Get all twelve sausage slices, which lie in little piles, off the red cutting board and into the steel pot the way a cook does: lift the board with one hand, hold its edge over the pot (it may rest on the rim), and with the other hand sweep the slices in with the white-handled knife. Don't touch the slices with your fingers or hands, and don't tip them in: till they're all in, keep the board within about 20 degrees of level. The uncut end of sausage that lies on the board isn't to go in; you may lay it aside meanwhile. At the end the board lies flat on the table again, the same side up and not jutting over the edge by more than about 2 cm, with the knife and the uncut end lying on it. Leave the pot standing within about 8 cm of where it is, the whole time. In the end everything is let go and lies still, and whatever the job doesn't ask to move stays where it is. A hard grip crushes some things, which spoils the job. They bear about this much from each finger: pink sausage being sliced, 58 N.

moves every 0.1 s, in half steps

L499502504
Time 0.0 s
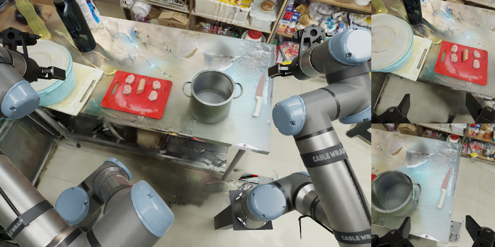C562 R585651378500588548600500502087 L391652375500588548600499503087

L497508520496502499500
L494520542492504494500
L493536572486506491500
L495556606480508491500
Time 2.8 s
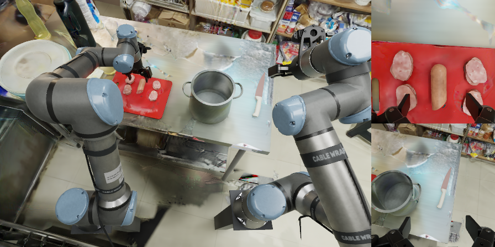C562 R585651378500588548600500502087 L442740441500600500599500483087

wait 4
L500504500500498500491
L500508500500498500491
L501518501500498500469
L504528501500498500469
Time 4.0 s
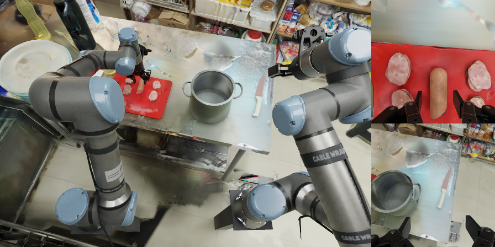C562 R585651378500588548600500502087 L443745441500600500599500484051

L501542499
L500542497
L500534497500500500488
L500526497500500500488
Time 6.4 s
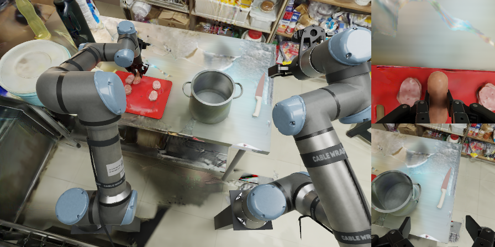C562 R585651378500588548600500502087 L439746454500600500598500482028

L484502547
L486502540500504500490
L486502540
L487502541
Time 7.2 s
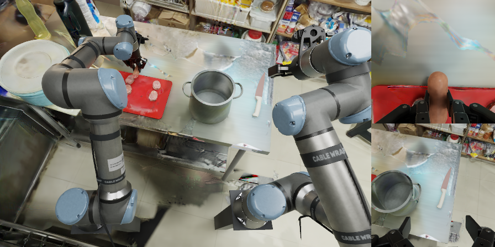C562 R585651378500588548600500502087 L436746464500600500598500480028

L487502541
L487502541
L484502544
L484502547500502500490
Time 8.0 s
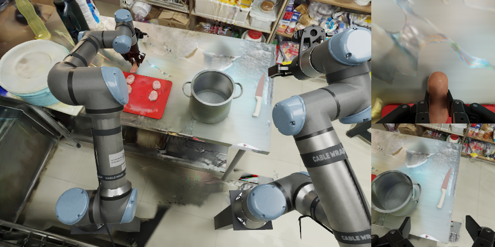C562 R585651378500588548600500502087 L433747474500600500598500478028

L486504542
L486506545
L487504535
L490512530
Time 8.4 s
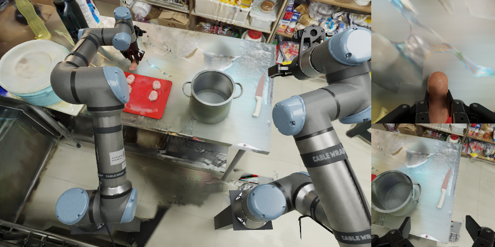C562 R585651378500588548600500502087 L432748479500600500597500477029

L491518523
L493524516
L496528510
L497526506
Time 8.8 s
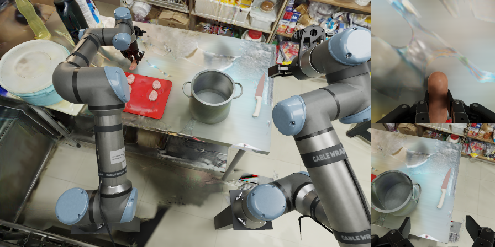C562 R585651378500588548600500502087 L431750481500600500597500477029

L499522504
L497516503500502500514
L499512501500502500509
L497508500500502500521
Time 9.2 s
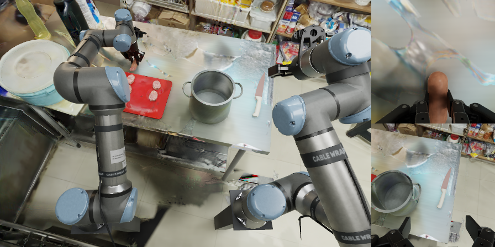C562 R585651378500588548600500502087 L431752482500600500597500476030

L499504499500500500521
L499492499500500500519
L499480499500500500509
L500458497500500500506
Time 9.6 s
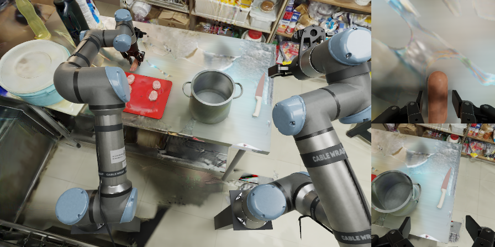C562 R585651378500588548600500502087 L431752481500600500597500476050

L503438497
L511436494500500500488
L520442489500500500488
L528454483500500500488
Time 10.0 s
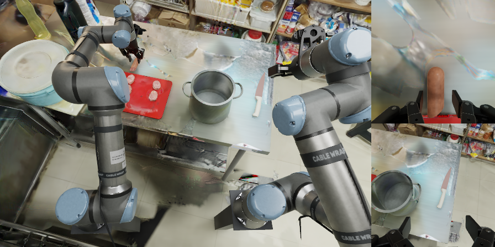C562 R585651378500588548600500502087 L432746481500600499597500476047

L526466483
L528476480500500500475
L531486478500500500481
L537492475500500500481
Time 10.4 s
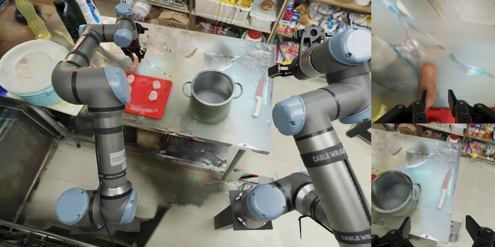C562 R585651378500588548600500502087 L435743479500600499597500476033

L538494473501500499481
L537496475503500500490
L537496475503500500481
L535498476500500500481
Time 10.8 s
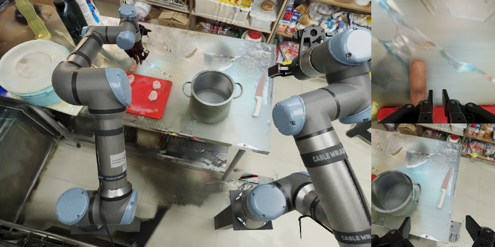C562 R585651378500588548600500502087 L439743475500600500597500476018

L534500478500500500481
L533500479
L528500480500500500490
L527500482
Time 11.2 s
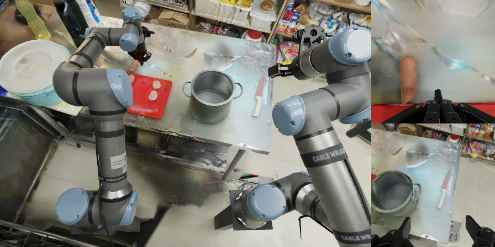C562 R585651378500588548600500502087 L443744473500600500597500476000

L518498487
L517500489
L514504492
L514506492
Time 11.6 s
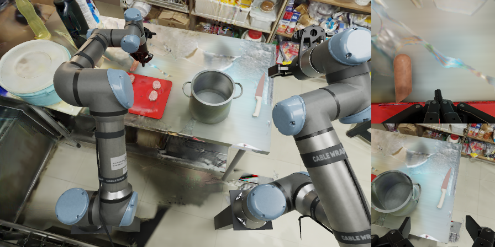C562 R585651378500588548600500502087 L445745471500600499597500476000

L513506493
L511506492
L510506493
L510506493
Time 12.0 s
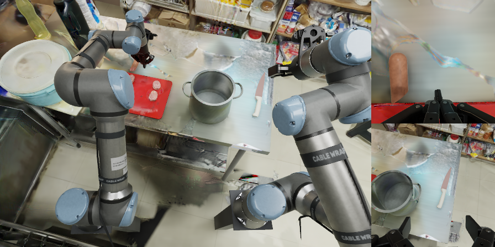C562 R585651378500588548600500502087 L446746471500600499597500476000

L509504494
L509502494
L507502496
L506502497
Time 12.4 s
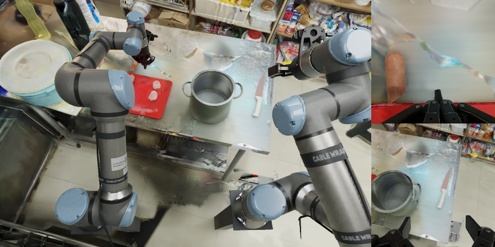C562 R585651378500588548600500502087 L447747470500600499597500476000

L506502497
L506502497
L506504497
L506504497
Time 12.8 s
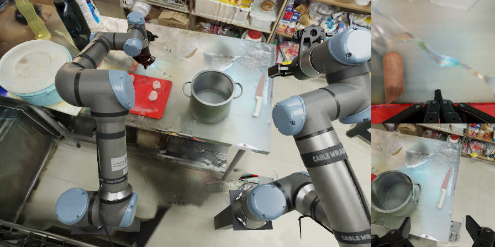C562 R585651378500588548600500502087 L448748470500600500597500476000

L506504497
L504506496
L504506496
L503506497
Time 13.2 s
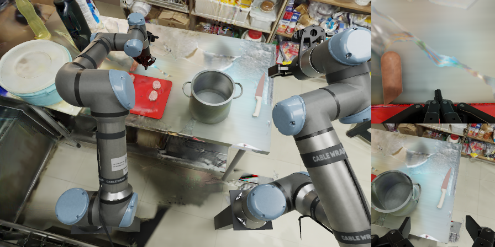C562 R585651378500588548600500502087 L448748469500600500597500476000

L503506497
L503504497
L503504497
L503502497
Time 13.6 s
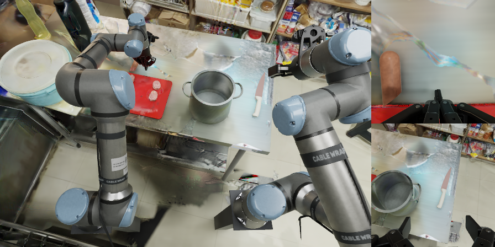C562 R585651378500588548600500502087 L448749469500600500597500476000

L501502499
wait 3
L500504500
L500508500
L500512500
L499514501
L499516501
L499516501
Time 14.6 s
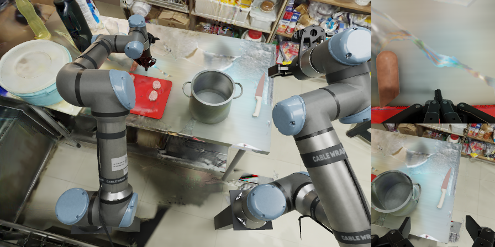C562 R585651378500588548600500502087 L449751469500600500597500476000

L499512501
L499512501
L497510500
L497510500
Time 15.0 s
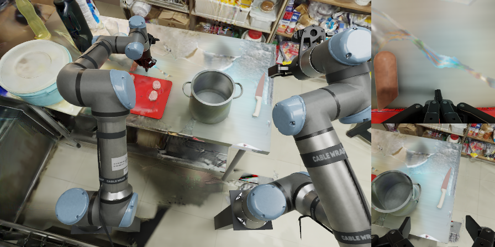C562 R585651378500588548600500502087 L449752469500600500597500476000

L497510500
L497510500
L497508500
L499508501
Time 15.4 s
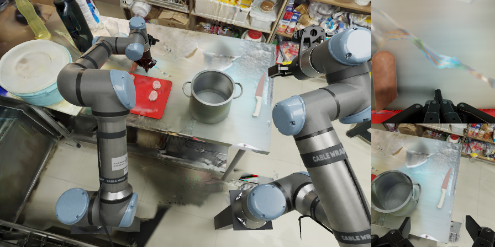C562 R585651378500588548600500502087 L448753469500600500597500476000

L499508501
L499508501
L499508501
L497508500
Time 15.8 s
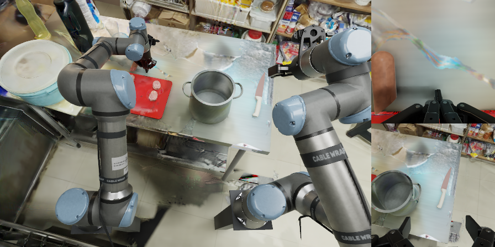C562 R585651378500588548600500502087 L448754469500600500597500476000

L499508499
L499508499
L497506500
L499506501
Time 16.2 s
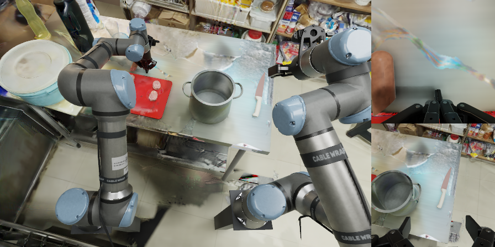C562 R585651378500588548600500502087 L448755469500600500597500476000

L499506501
L499504501
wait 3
L499500501
L499496501
L497494497
L497492491
L494494483
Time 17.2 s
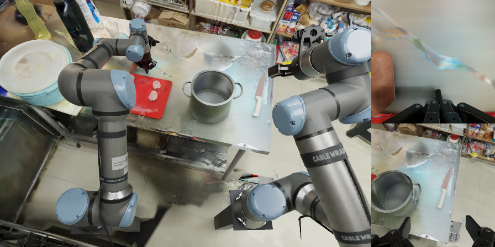C562 R585651378500588548600500502087 L448755469500600500597500476000

L492494474
L492496469
L490496467
L489496463
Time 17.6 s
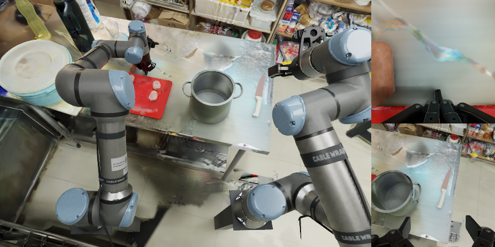C562 R585651378500588548600500502087 L448755465500600500597500476000

L489496460
L489496458
L488496456
L488496456
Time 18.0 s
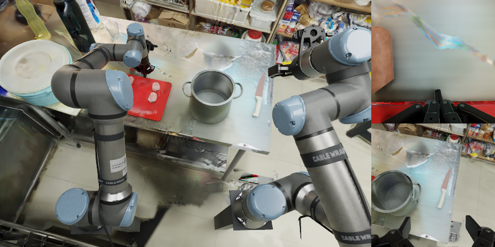C562 R585651378500588548600500502087 L446755461500600500597500476000

L488496456
L488496456
L488496456
L489496455
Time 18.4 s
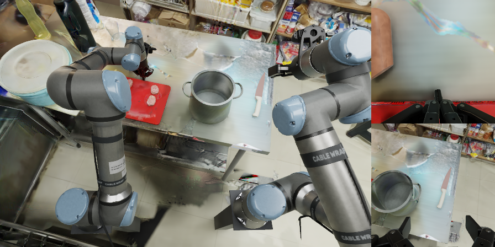C562 R585651378500588548600500502087 L445755455500600500597500476000

L489496455
L489496455
L489496455
L486496455
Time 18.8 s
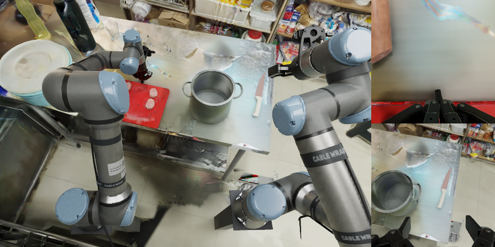C562 R585651378500588548600500502087 L444755450500600500597500476000

L486496455
L486496455
L488496456
L488496456
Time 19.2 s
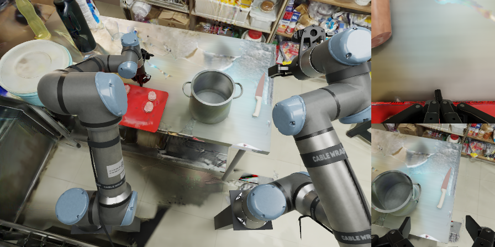C562 R585651378500588548600500502087 L442755445500600500597500476000

L489496455
L489496455
L489496455
L488496459
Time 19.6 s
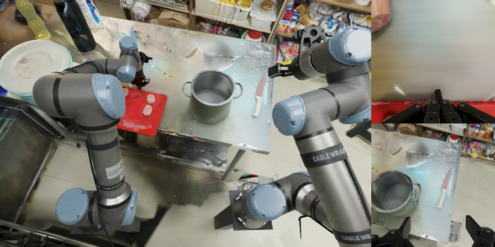C562 R585651378500588548600500502087 L441755439500600500597500476000

L489494463
L492492474
L496488484
L497458494504496496500
